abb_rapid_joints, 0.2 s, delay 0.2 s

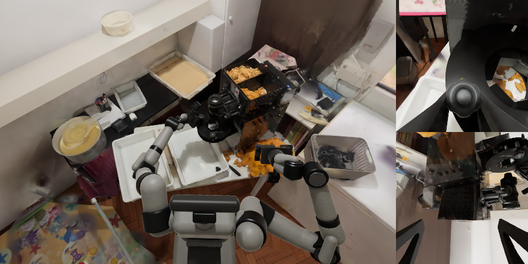R joints 49 77 126 -137 16 -68 -81, 279 -258 561, 77 -3 -63, 2 100 -2, 89. L joints -31 20 -27 -83 18 35 -36, 622 29 291, 47 -67 -58, -80 -60 5, 31. Camera -146 0 1324, 54 4 -84, 3 -100 -2
T_ROB_R: MoveAbsJ [48.7,77.1,125.9,-136.8,15.7,-68.0,-80.8], vmax, fine, tool0;
T_ROB_R: g_MoveTo 89.3;
T_ROB_L: MoveAbsJ [-30.9,19.9,-26.6,-83.3,18.1,35.1,-35.5], vmax, fine, tool0;
T_ROB_L: g_MoveTo 31.0;

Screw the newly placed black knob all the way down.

T_ROB_L: MoveAbsJ [-38.1,16.4,-26.3,-66.3,9.0,18.8,-57.2], vmax, fine, tool0;
T_ROB_L: g_MoveTo 20.2;
